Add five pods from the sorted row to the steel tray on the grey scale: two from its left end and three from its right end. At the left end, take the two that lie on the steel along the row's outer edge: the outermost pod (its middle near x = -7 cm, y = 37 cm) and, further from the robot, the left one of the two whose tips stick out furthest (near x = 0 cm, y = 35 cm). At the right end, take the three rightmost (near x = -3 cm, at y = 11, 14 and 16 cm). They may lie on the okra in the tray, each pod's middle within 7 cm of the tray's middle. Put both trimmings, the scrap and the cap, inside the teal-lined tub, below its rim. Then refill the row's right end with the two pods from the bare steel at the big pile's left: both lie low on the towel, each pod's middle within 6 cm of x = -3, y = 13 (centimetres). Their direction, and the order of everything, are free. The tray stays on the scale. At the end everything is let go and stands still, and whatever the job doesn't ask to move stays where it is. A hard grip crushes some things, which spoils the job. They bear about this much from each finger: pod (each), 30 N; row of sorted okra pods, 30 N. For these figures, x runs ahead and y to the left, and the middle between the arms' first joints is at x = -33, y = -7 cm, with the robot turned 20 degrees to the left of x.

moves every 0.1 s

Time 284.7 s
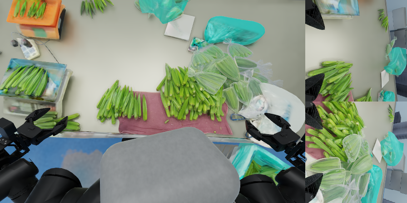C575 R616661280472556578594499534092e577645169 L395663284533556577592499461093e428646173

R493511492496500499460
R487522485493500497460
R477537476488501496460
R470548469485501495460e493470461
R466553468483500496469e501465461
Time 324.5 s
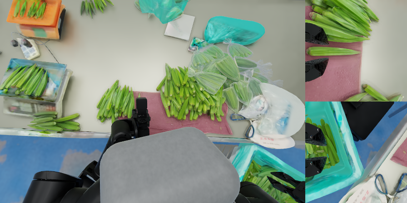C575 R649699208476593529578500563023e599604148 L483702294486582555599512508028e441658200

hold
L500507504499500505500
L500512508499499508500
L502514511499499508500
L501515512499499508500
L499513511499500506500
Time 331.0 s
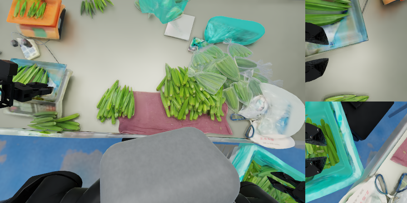C575 R649699208476593529578500563023e599604148 L374672314518586548592502461029e373602206

L559529478493501489500
L558534478493502489500
L557538478493502489500e507522499
L557539480493501489500e508524502
L556539484493501489500
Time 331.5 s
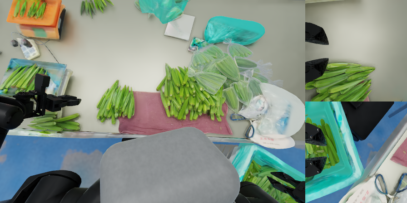C575 R649699208476593529578500563023e599604148 L403689303536586537590479461029e376610205

L550540486493501489500
L532532490494501491500
L517524493495501493500
L506512498498500497500
L501504499
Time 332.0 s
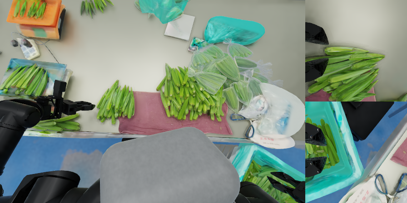C575 R649699208476593529578500563023e599604148 L415701299546584529586466462029e377614209

hold
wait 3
L502508502
L504515503
L506520503
L507521504499499500500
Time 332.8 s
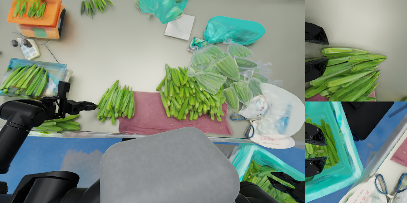C575 R649699208476593529578500563023e599604148 L417707301546584530586466463029e378616210

L506516504
L505511504
L501506504
L499504502
L495501503
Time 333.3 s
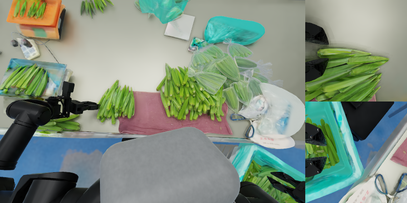C575 R649699208476593529578500563023e599604148 L418711302546584529586465463029e380619212

L492501504
L490500504501500501500
L491500503501500502500
L497501503501500504500
L501501503502500506500
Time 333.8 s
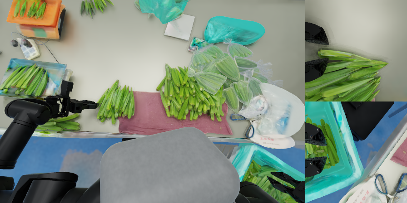C575 R649699208476593529578500563023e599604148 L416711304543585531588469463030e380619213

L505502503503500507500
L506503502502500506500
L504504501502500505500
L502504501502500504500
L502503499500500502485
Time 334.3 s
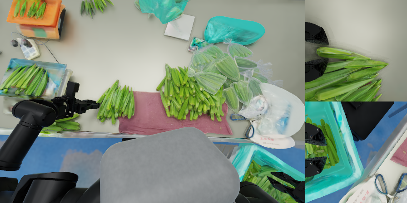C575 R649699208476593529578500563023e599604148 L418712305535587535590479462028e381622211

L501501500500501500485
L500500501500501500488
L499501500500500500492
L499501500500500500492
L499501499500500500492
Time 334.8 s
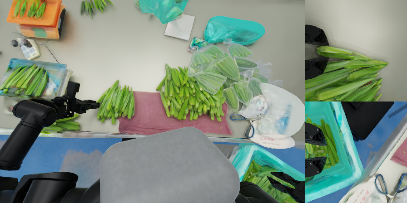C575 R649699208476593529578500563023e599604148 L418713305535587534590479462023e381622212

hold
hold
L497494501
L494488502
L484474507501500502490
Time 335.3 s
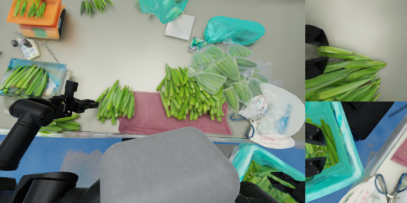C575 R649699208476593529578500563023e599604148 L416709305535587534590479462023e380619212

L476465509501500504490
L466456513503500506490
L462452513504499507490
L455452513504499508490
L452454513504500509490
